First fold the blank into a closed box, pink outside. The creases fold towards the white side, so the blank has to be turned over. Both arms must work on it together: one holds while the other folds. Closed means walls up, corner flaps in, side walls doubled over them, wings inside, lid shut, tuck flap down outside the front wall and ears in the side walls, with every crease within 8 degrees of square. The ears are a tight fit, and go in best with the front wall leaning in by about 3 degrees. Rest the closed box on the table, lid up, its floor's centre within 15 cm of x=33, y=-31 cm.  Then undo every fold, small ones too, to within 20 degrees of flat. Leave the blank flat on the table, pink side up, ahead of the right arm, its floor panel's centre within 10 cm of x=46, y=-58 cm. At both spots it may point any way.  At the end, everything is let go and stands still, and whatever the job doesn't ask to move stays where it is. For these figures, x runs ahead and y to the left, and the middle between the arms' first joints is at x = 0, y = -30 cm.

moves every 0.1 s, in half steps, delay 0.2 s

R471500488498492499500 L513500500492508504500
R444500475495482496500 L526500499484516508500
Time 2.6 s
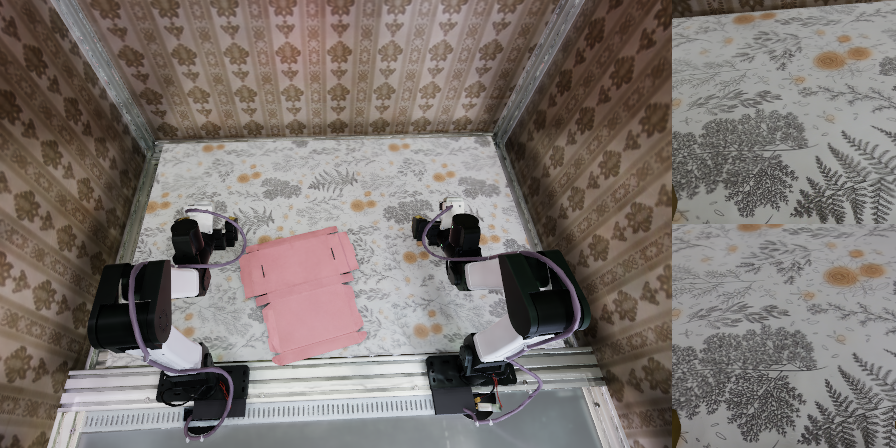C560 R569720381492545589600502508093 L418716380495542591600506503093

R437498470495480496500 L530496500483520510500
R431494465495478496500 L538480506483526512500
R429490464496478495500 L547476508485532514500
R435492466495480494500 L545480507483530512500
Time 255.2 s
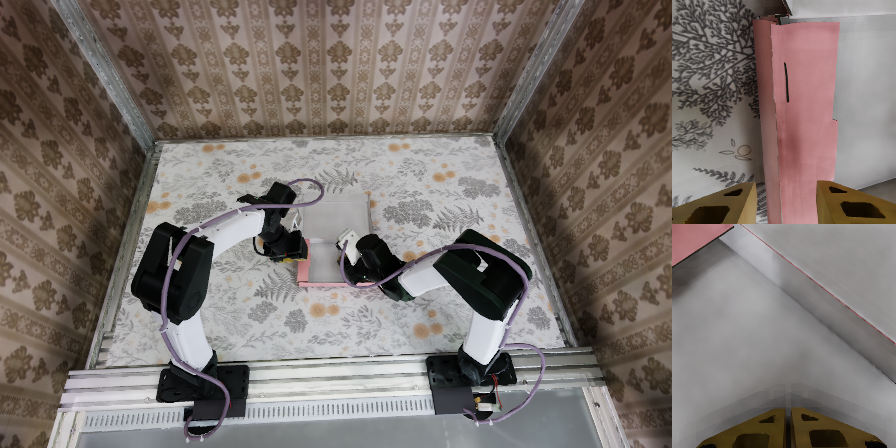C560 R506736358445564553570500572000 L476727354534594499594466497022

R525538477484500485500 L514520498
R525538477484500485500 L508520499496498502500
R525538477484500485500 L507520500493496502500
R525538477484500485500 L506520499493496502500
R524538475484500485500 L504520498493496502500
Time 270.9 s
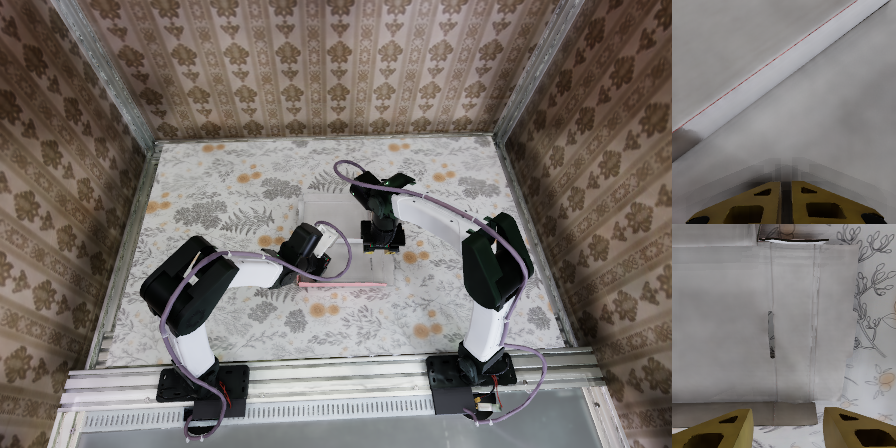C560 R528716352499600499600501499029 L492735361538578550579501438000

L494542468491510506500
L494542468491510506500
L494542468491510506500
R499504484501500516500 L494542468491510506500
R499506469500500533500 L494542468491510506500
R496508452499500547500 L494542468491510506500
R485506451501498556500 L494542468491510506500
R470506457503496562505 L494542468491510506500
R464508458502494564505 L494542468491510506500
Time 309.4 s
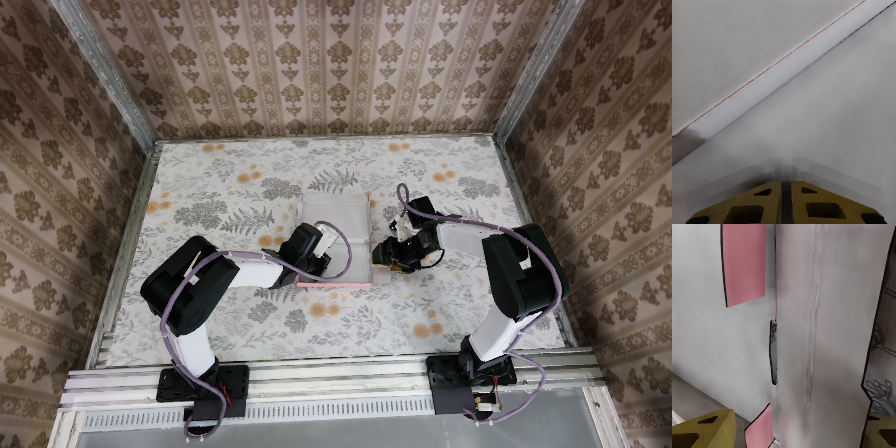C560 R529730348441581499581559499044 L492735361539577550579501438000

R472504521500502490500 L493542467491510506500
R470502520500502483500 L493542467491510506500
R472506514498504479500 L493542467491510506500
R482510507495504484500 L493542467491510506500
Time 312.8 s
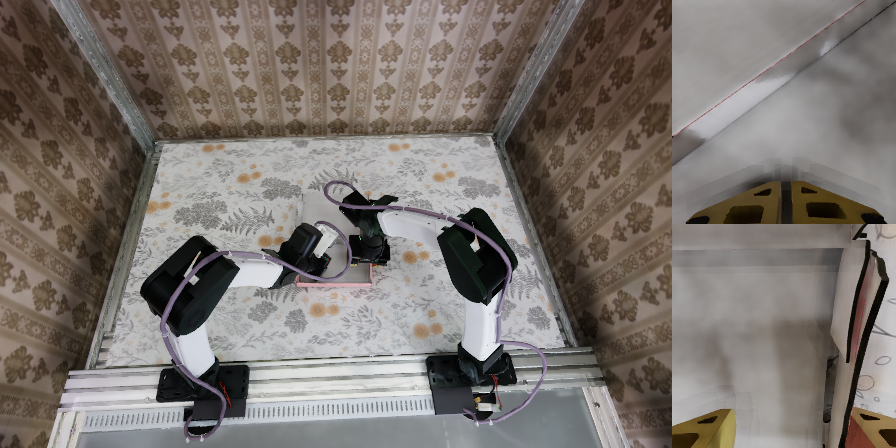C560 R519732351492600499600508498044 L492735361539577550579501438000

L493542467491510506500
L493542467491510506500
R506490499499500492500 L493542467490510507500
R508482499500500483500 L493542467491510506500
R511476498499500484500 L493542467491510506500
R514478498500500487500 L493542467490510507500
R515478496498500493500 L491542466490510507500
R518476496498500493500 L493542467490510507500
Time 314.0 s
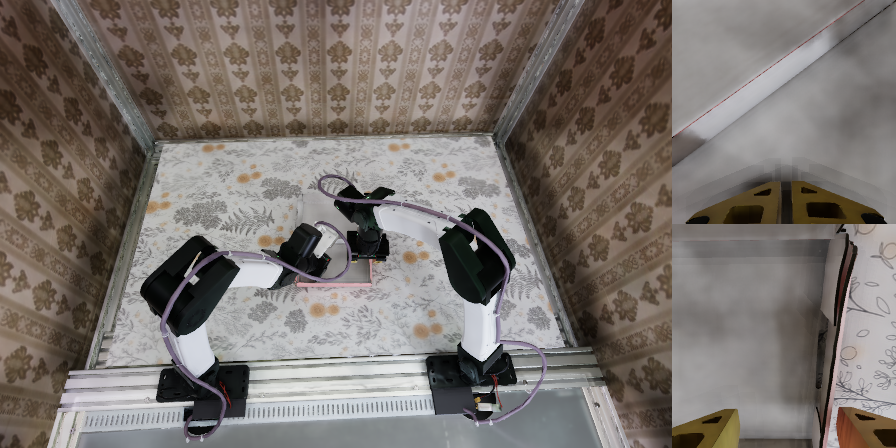C560 R520726351498600498600502499037 L492735361539577551578501438000

R512490501 L493540467488508506500
R510490503 L491542466488508506500
R503492502 L491542466488508506500
R493494502 L491542466488508506500
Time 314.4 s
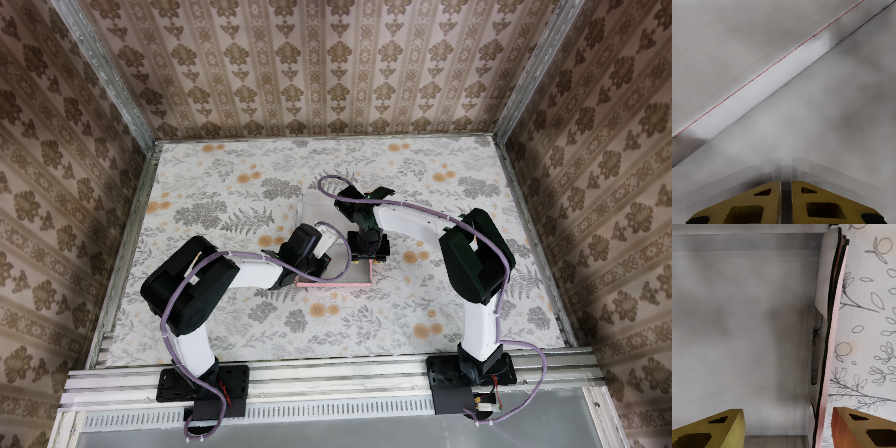C560 R520726351500600498600500499036 L492735361539577551578502437000

R485496504 L491542466487508508500
R480498503 L491542466487508508500
R483504500 L491542466487508508500
R490512497 L491542466487508508500
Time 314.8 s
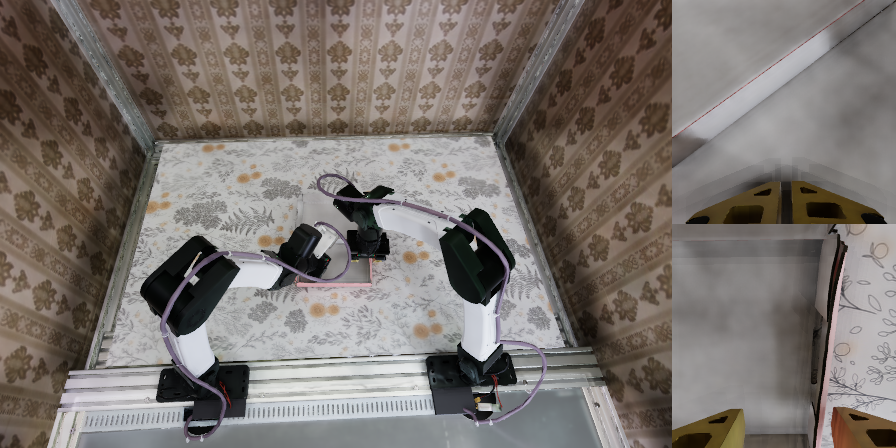C560 R519724351499600500600501499036 L492735361539576551578502437000

R491518498 L491542466487508508500
R491522498 L491542466487508508500
R488526499 L491542466487508508500
R491526498 L491542466487508508500
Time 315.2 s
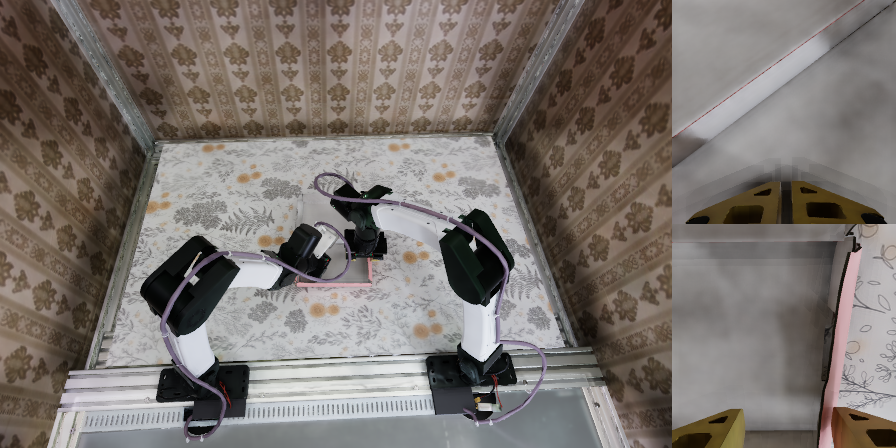C560 R518724351499600500600501499036 L492735361539576551578502437000

R491524498 L491542466487508508500
R492522501 L491542466487508508500
R492522501 L491542466487508508500
R492522501 L491542466487508508500
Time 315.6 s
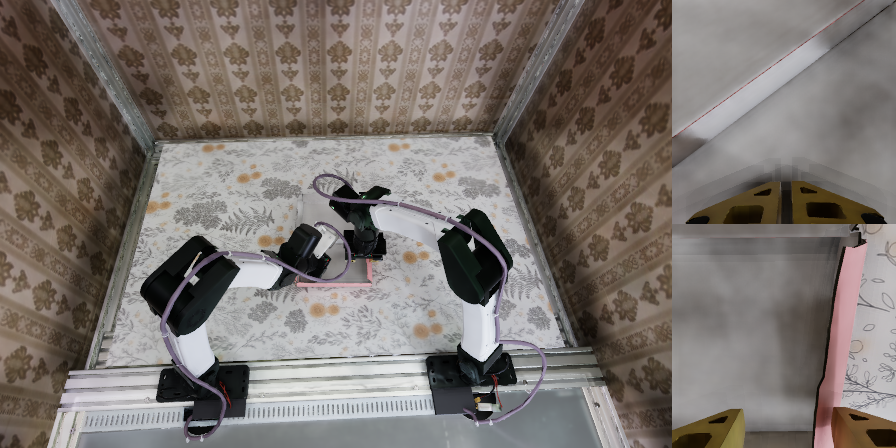C560 R518724351500600500600500499036 L492735361539576551578502437000

R492520501 L491542466487508508500
R493518502 L491542466487508508500
R492510504 L491542466487508508500
R492504504 L491542466487508508500
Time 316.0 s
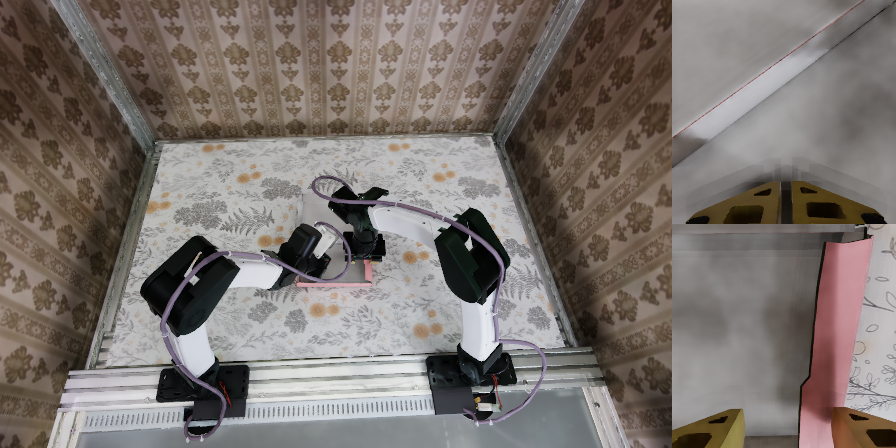C560 R518727350501600498600499499036 L492735361539576551578502437000

R495502504 L491542466487508508500
R496500502 L491542466487508508500
L491542466487508508500
L491542466487508508500
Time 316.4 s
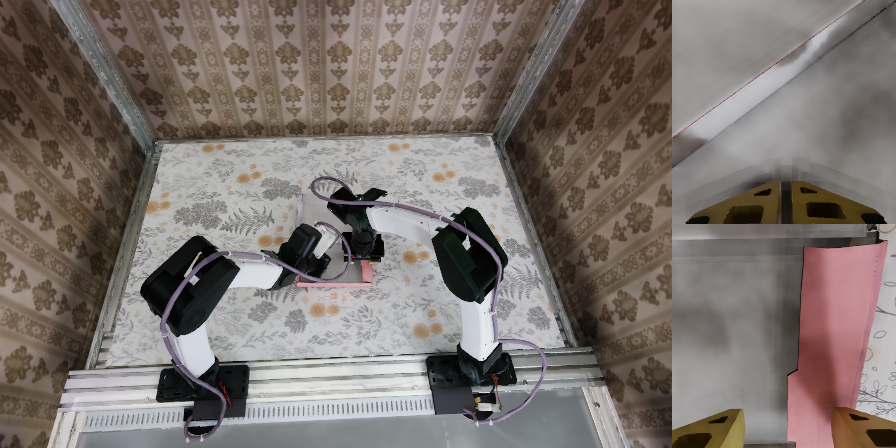C560 R517727351500600499600500499036 L492735361539576551578502437000

R508486499499500512500 L491542466487508508500
R517472498499500522500 L491542466487508508500
R525470497499500532500 L491542466487508508500
R534466495501498536500 L491542466487508508500
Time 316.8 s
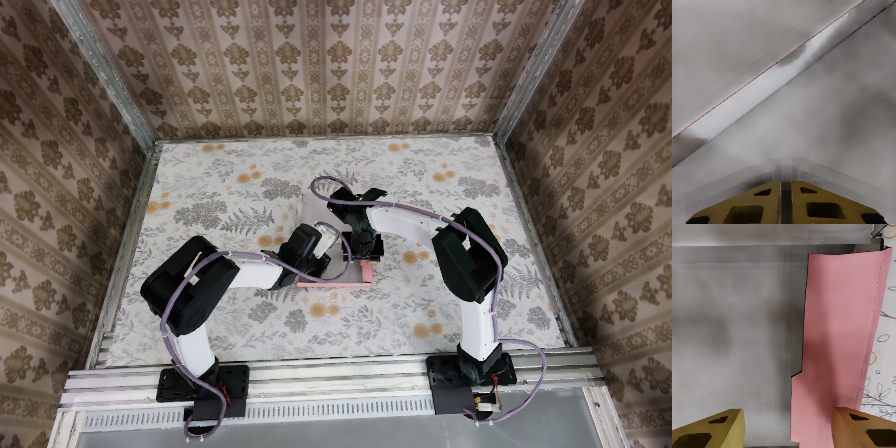C560 R517727351499600500600501499036 L492735361539576551578502437000

R527468498504496538500 L491542466487508508500
R511474498505494529500 L491542466487508508500
R506478499504492528490 L491542466487508508500
R507480498502492527490 L491542466487508508500
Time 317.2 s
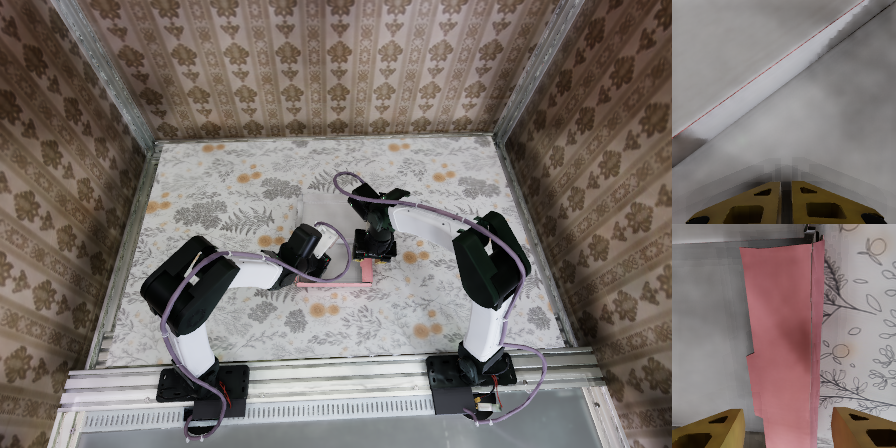C560 R522725351484599498599516495036 L492735361539576551578502437000

R517478498504494528494 L491542466487508508500
R520476497505494529500 L491542466487508508500
R512474497507492528500 L491542466487508508500
R504476498506492522500 L491542466487508508500
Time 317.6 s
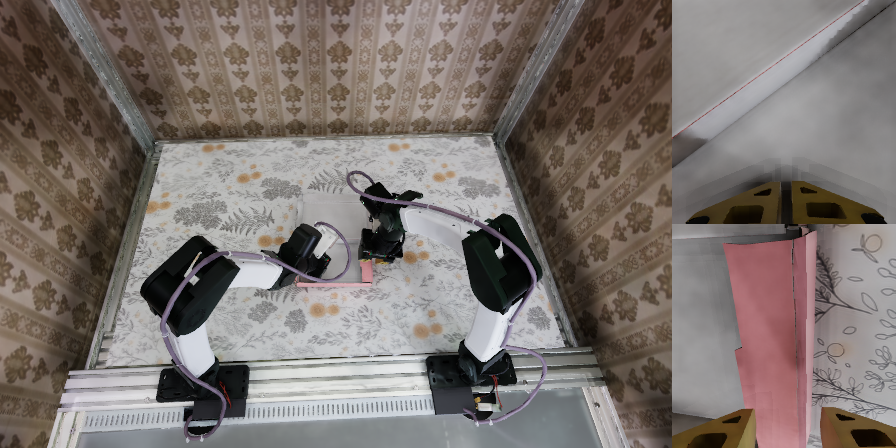C560 R524725351475597497597525494026 L492735361539576551578502437000

R498480499506492515500 L491542466487508508500
R498482496504492511500 L491542466487508508500
R502484494504494508500 L491542466487508508500
R504484495504494508500 L491542466487508508500
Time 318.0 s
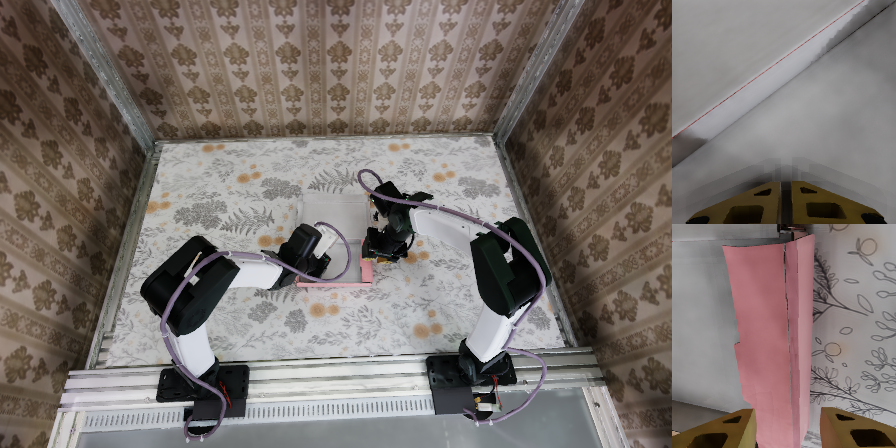C560 R524724351469595498595531496026 L492735361539576551578502437000

R505486496505496506492 L491540466487508508500
R503490500504498505492 L491540466487508508500
R501496498502498501495 L491542466487508508500
L491542466487508508500
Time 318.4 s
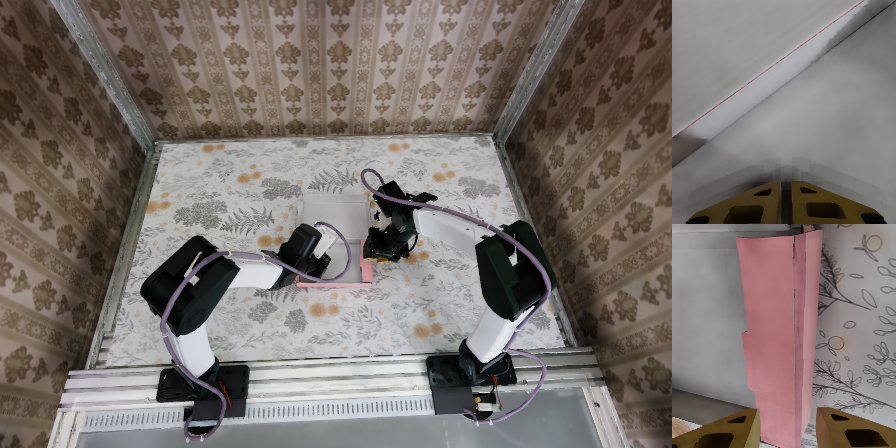C560 R525722350466594499594534498020 L492735361539576551578502437000

L491542466487508508500
L491542466487508508500
L491542466487508508500
L491540466487508508500
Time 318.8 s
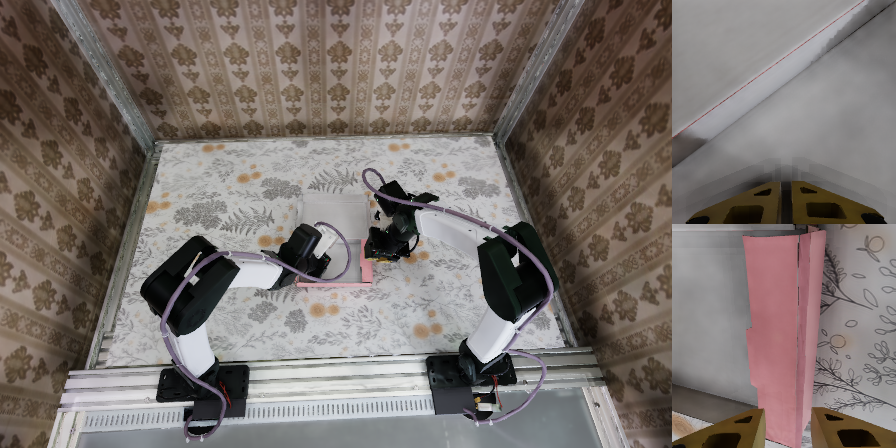C560 R525722350466594499594534499018 L492735361539576551578502437000

L491542466487508508500
L491542466487508508500
L491542466487508508500
L491540466487508508500
L491542466487508508500
L491542466487508508500
R500514500 L491540466487508508500
R497526500 L491540466487508508500
R494538501 L491542466487508508500
R492544501 L491542466487508508500
R493540502 L491542466487508508500
R495530504 L491542466487508508500
R495520504 L491542466487508508500
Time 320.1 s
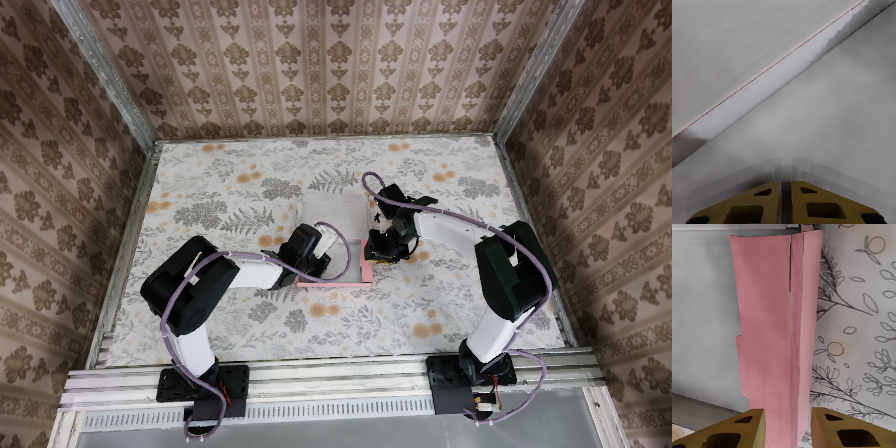C560 R525726350466594499594534499018 L492735361539576551578502437000

R492518501 L491542466487508508500
R488520499 L491542466487508508500
R488524499497502488500 L491542466487508508500
R490528497496502479500 L491542466487508508500
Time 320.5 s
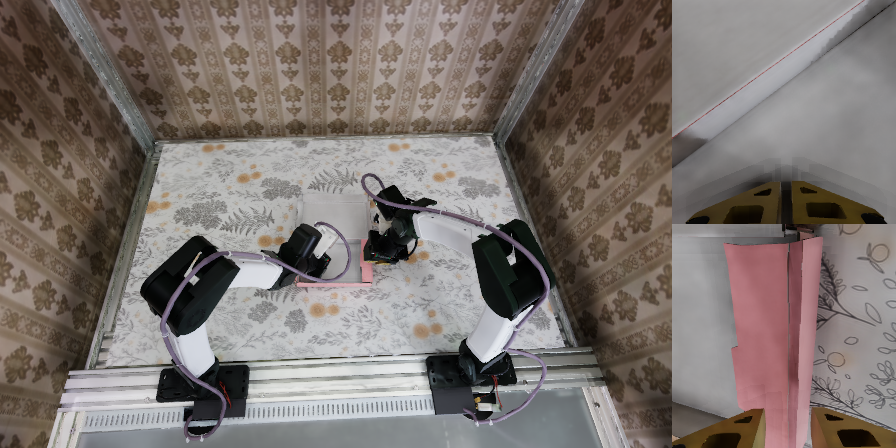C560 R524726351465594500594535500018 L492735361539576551578502437000

R494528501496504472500 L491542466487508508500
R497522508500506467500 L491542466487508508500
R501520508500506460500 L491542466487508508500
R501524506500506450500 L491542466487508508500
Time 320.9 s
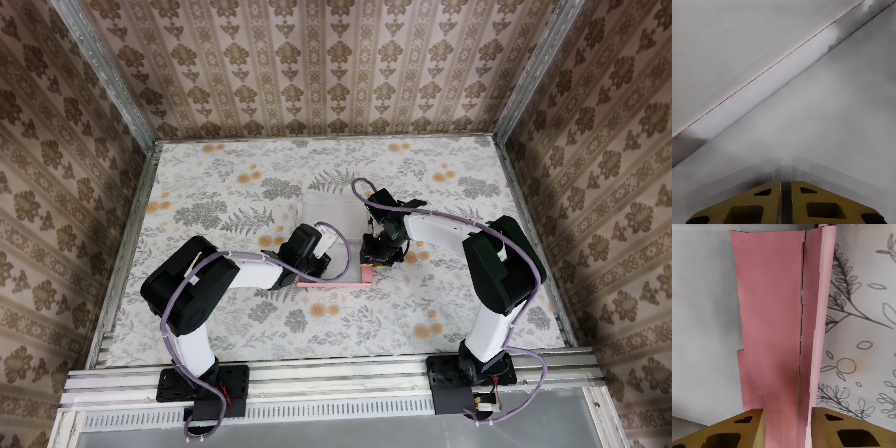C560 R523729350473596499596527500018 L492735361539576551578502437000

R502520504500504460500 L491542466487508508500
R503516502499504474500 L491542466487508508500
R503510502500506487500 L491542466487508508500
R499508504500504493500 L491542466487508508500
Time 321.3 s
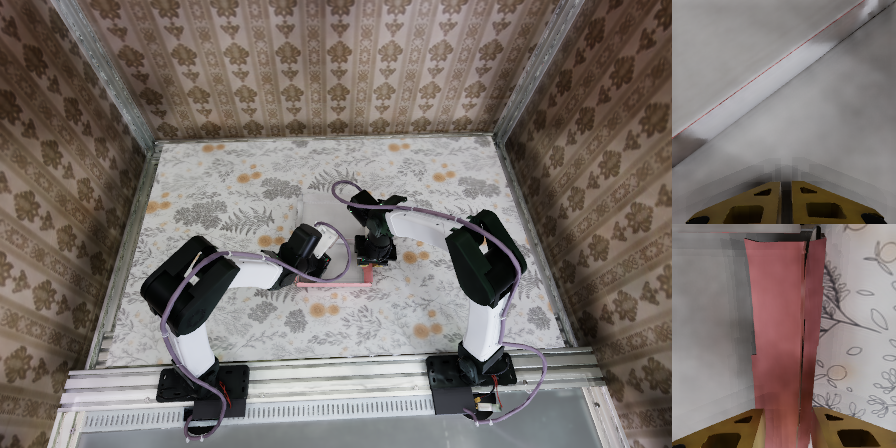C560 R523731351491600499600509501018 L492735361539576551578502437000

R498508503500504493500 L491542466487508508500
R498508503500504493500 L491542466487508508500
R499508502499504494500 L491542466487508508500
R499504502 L491540466487508508500
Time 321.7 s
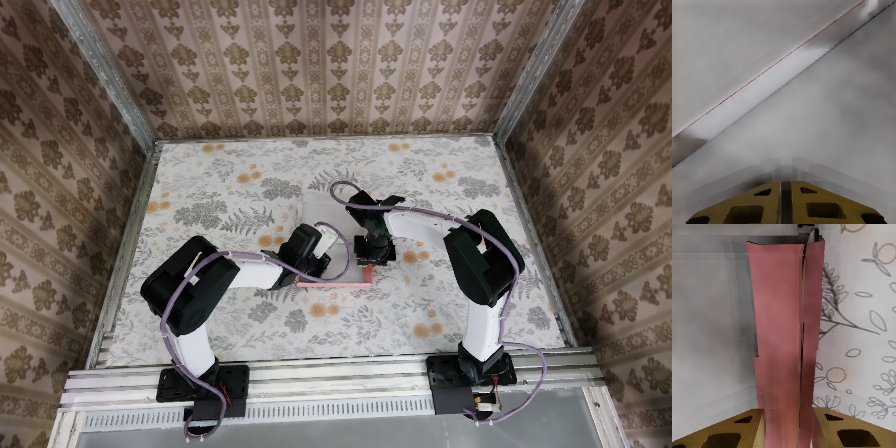C560 R523732351493600499600507499018 L492735361539576551578502437000

L491542466487508508500
L491542466487508508500
L491542466487508508500
L491542466487508508500
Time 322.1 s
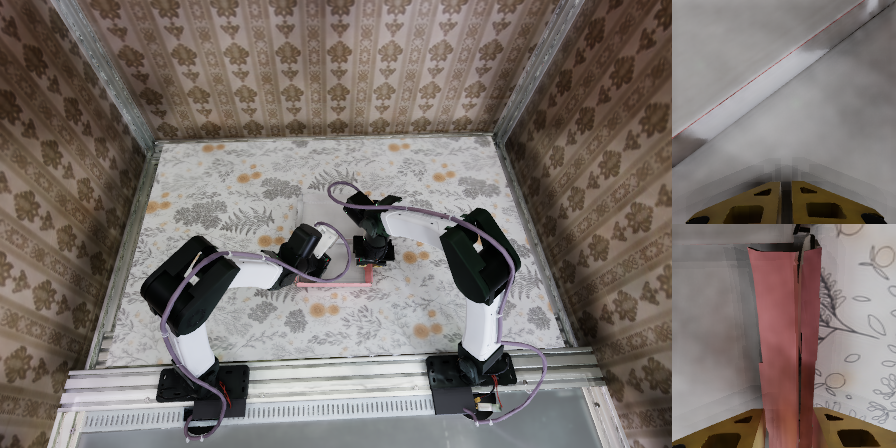C560 R523732351494600499600506498018 L492735361539576551578502437000

R500502500500498497500 L491542466487508508500
R503504500499498494500 L491542466487508508500
R503504500499498492500 L491542466487508508500
R506506499500500490500 L491542466487508508500
R506504499500500493500 L491542466487508508500
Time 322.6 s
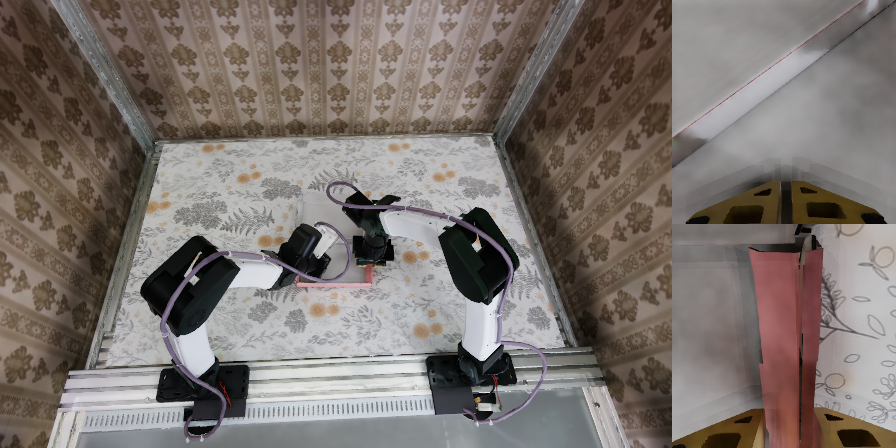C560 R523732351496600499600504498018 L492735361539576551578502437000

R508504499 L491542466487508508500
R508502499500500497494 L491542466487508508500
R508502499500500497494 L491542466487508508500
R508502499500500500494 L491542466487508508500
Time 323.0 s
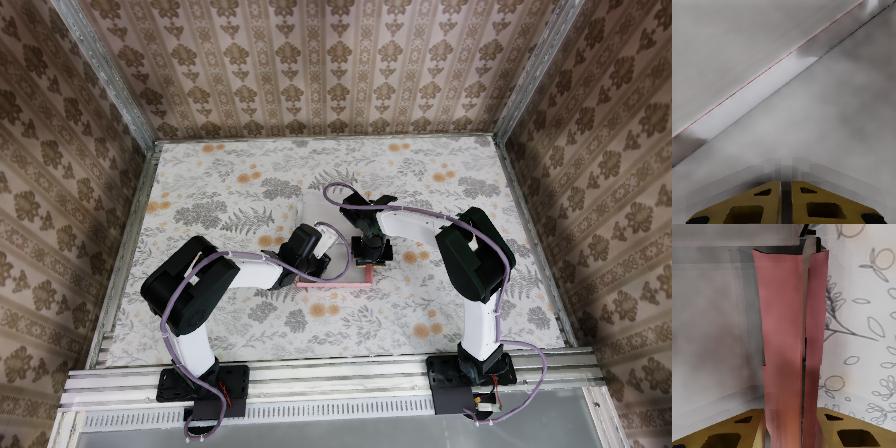C560 R523733351499600499600501499016 L492735361539576551578502437000

R506502499 L491542466487508508500
R507502498 L491542466487508508500
R506502499 L491542466487508508500
R506504499 L491542466487508508500
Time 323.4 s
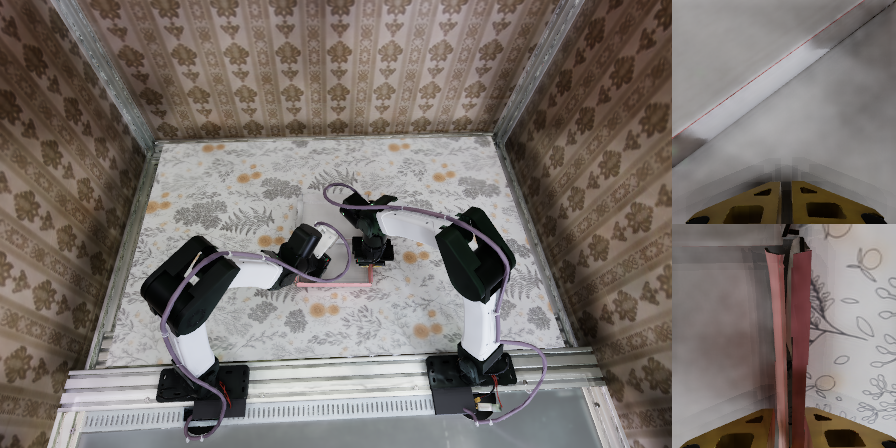C560 R524733351501600500600499499009 L492735361539576551578502437000

R506504499 L491542466487508508500
R504502498 L491542466487508508500
R504502498 L491542466487508508500
R504504498 L491542466487508508500
R502504497499500502490 L491542466487508508500
R504502498499500502490 L491542466487508508500
R501500496499500502495 L491542466487508508500
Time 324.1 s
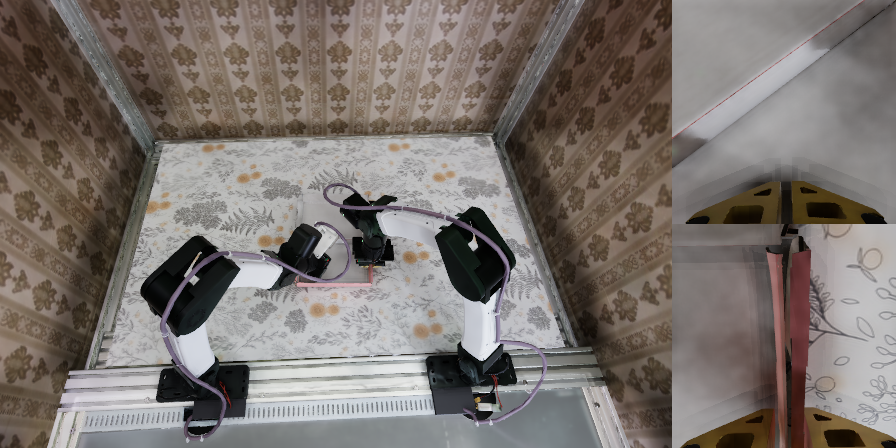C560 R524733351501600500600499499005 L492735361539576551578502437000

L491542466487508508500
R501500496 L491542466487508508500
R501500496 L491542466487508508500
L491542466487508508500
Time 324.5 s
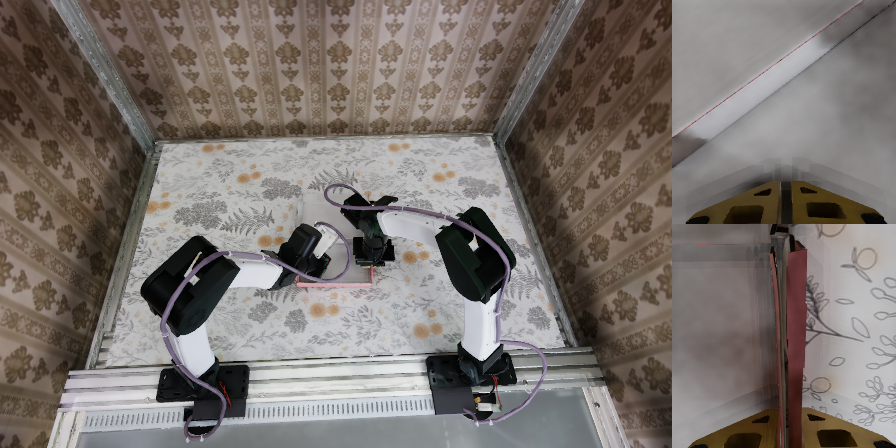C560 R524733351501600500600499499005 L492735361539576551578502437000

R501500496 L491542466487508508500
L491542466487508508500
R501500496 L491542466487508508500
R501500496 L491542466487508508500
R501500496 L491542466487508508500
L491542466487508508500
L491542466487508508500
L491542466487508508500
R500500497499500502514 L491542466487508508500
R500500497499500502512 L491542466487508508500
R498498499499500502509 L491542466487508508500
R499494504 L491542466487508508500
R501494506 L491542466487508508500
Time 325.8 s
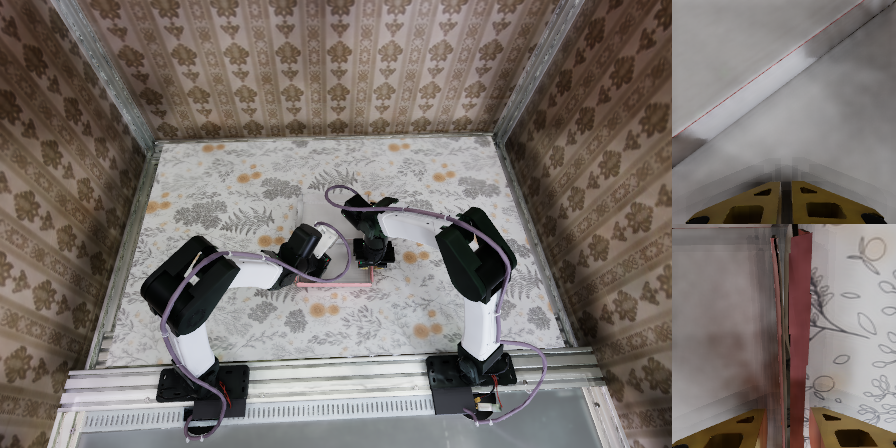C560 R524734350499600498600501499016 L492735361539576551578502437000

R501494506 L491542466487508508500
R501494506 L491542466487508508500
R501494506 L491542466487508508500
R499494504 L491542466487508508500
R499494504 L491542466487508508500
R499458504 L491540466487508508500
R499424504 L491542466487508508500
R505402504 L491542466487508508500
R514396498 L491542466487508508500
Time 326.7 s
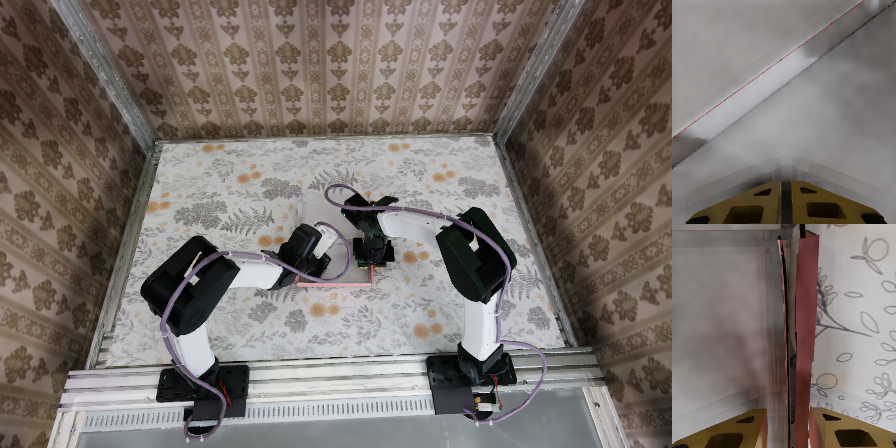C560 R523731351498600499600502499016 L492735361539576551578502437000

R517430490 L491542466487508508500
R520468483493500492500 L491542466487508508500
R521496478492498491500 L491542466487508508500
R516502482493498492500 L491542466487508508500
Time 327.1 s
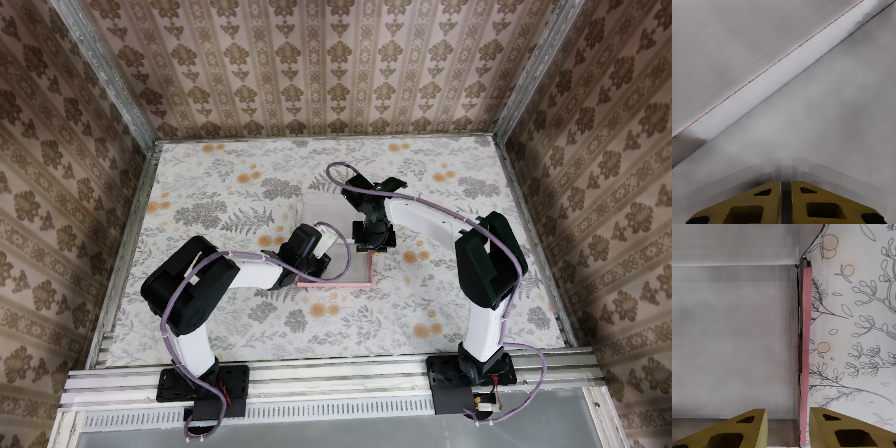C560 R523717353496600502600504498016 L492735361539576551578502437000

R511502488495498494500 L491542466487508508500
R510502490496498495510 L491542466487508508500
R509502492498498496510 L491540466487508508500
R505500496500500497505 L491542466487508508500
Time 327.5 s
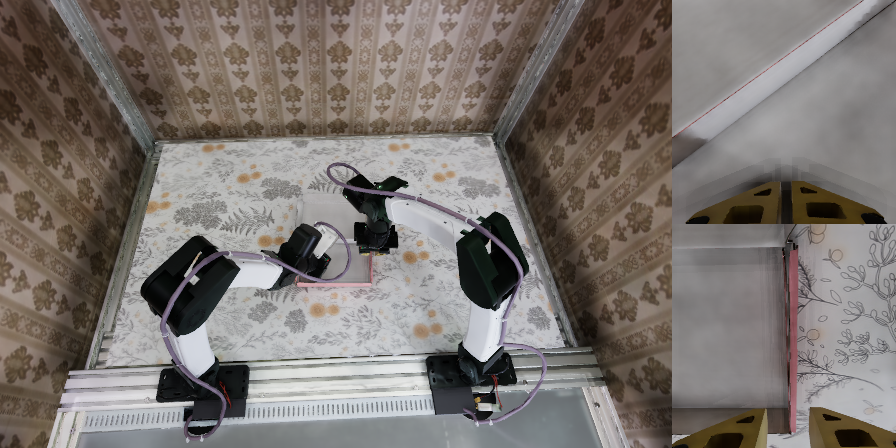C560 R524717352498600500600502498018 L492735361539576551578502437000

R504502498 L491542466487508508500
R504502498 L491542466487508508500
L491542466487508508500
L491542466487508508500
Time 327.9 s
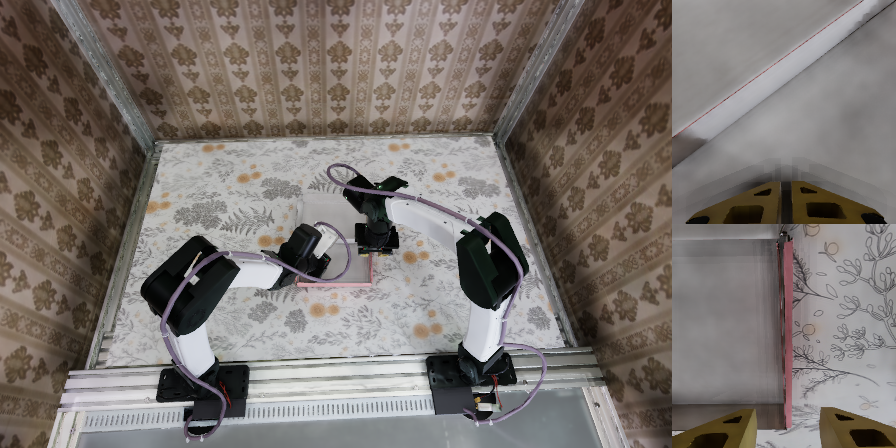C560 R524717351499600499600501499025 L492735361539576551578502437000

L491540466487508508500
L491542466487508508500
L491542466487508508500
L491540466487508508500
L491542466487508508500
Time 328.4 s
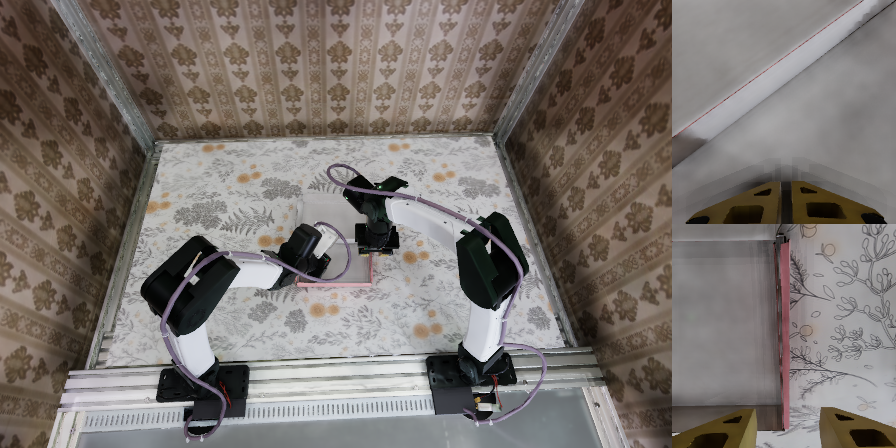C560 R525718351500600499600500499025 L492735361539576551578502437000

L491542466487508508500
L491542466487508508500
L491542466487508508500
R499494532 L491542466487508508500
R499490562504500501500 L491542466487508508500
R498486586507500500500 L491542466487508508500
R500496600507498498500 L491542466487508508500
R504510591504496495500 L491542466487508508500
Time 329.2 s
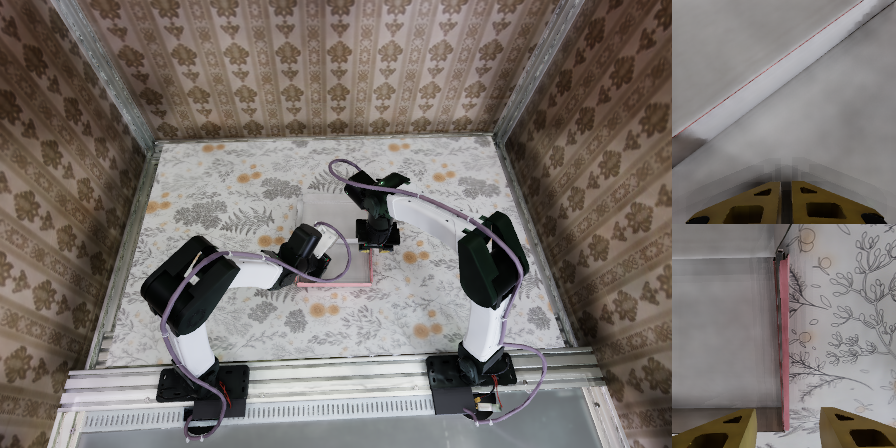C560 R524715356498600502600502498025 L492735361539576551578502437000

R506514582500496493500 L491542466487508508500
R505514559499494494500 L491542466487508508500
R503512552499494494500 L491542466487508508500
R505514544496496495500 L491540466487508508500
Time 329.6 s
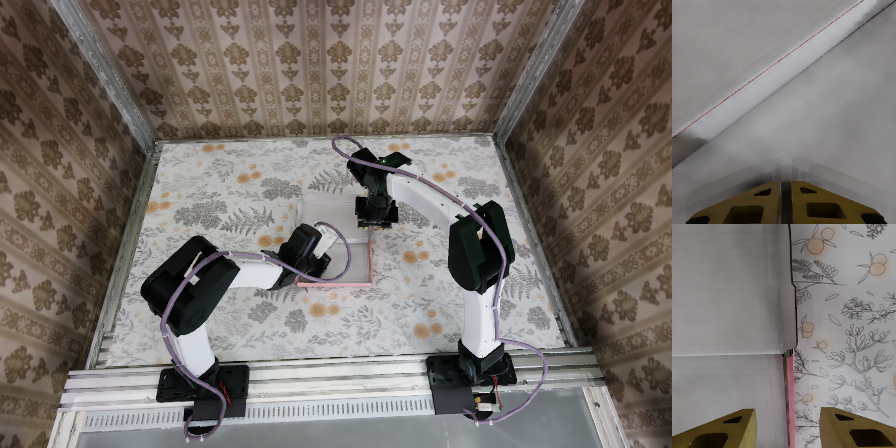C560 R524713371497600508600503497025 L492735361539576551578502437000

R502516547498496496500 L491542466487508508500
R504520541498498496500 L491542466487508508500
R505520534496496495500 L491542466487508508500
R503520530496496495500 L491542466487508508500
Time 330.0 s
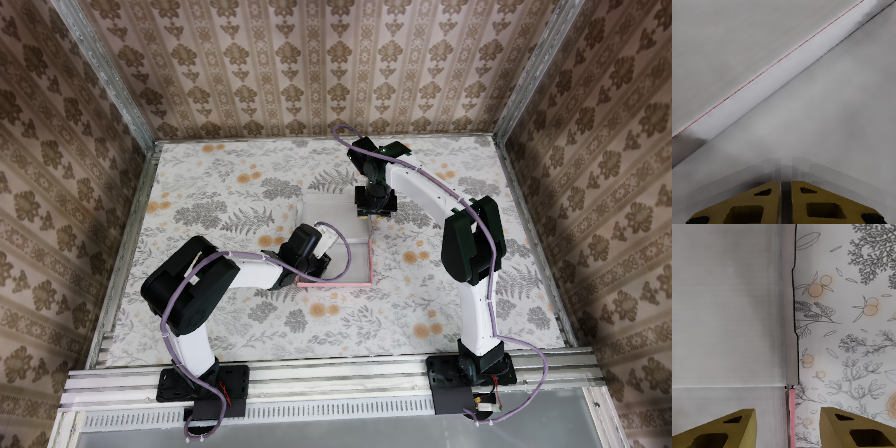C560 R524711377497599510600503498025 L492735361539576551578502437000

R501520531496496495500 L491542466487508508500
R504522528495498496500 L491542466487508508500
R504524528 L491542466487508508500
R505524526 L491542466487508508500
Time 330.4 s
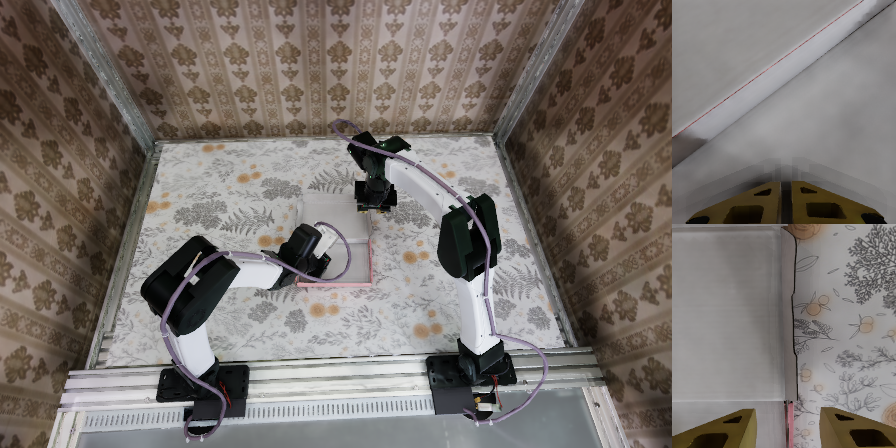C560 R524710381498599511600502498025 L492735361539576551578502437000

R503526520495498496505 L491542466487508508500
R502526514495498496506 L491540466487508508500
R502526511 L491542466487508508500
R502526511 L491542466487508508500
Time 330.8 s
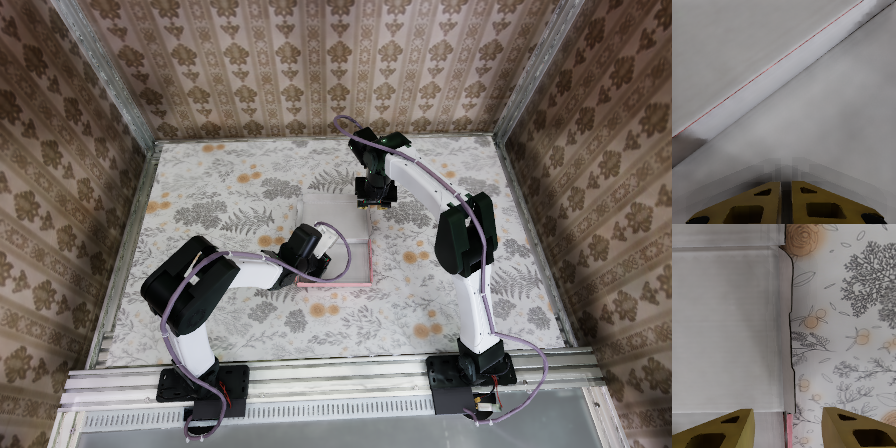C560 R524710383498599511600502498030 L492735361539576551578502437000

R502526511 L491542466487508508500
R500526513 L491542466487508508500
R500524510 L491542466487508508500
R502514507 L491542466487508508500
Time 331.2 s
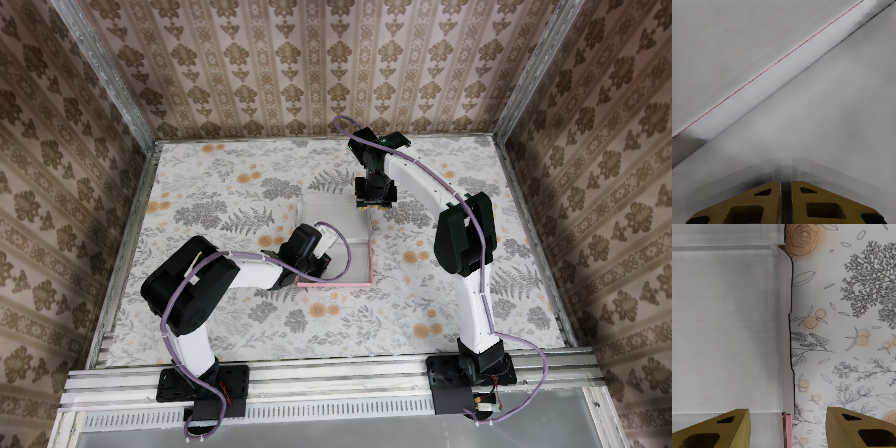C560 R524711383498599510600502498031 L492735361539576551578502437000

R500502503 L491542466487508508500
R500496503 L491542466487508508500
R499496502 L491542466487508508500
L491540466487508508500
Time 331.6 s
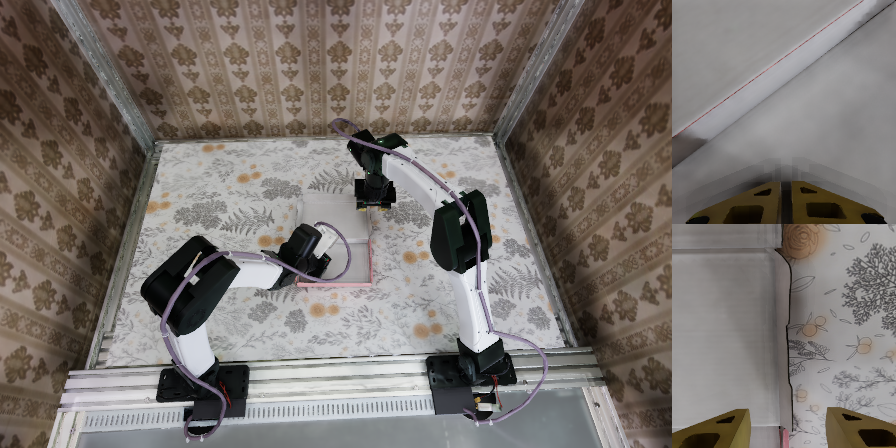C560 R525714384499600509600501499031 L492735361539576551578502437000

L491542466487508508500
L491542466487508508500
L491542466487508508500
L491542466487508508500
L491542466487508508500
L491542466487508508500
L491542466487508508500
R498520479493500500500 L491542466487508508500
R498538463486500499500 L491542466487508508500
R497550450480500500500 L491542466487508508500
R495546451480500503500 L491542466487508508500
R490530467488500506500 L491542466487508508500
